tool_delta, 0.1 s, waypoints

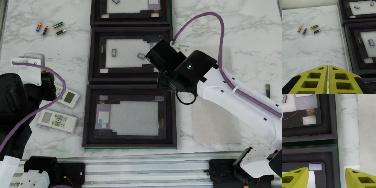R 80 718 270, -3 95 32, 100 5 -8, 43. L -287 643 277, 5 51 86, 100 4 -8, 0. Camera 856, -2 95 30, 100 3 0

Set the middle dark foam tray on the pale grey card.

R614501538495492490501 L500500500499500501500
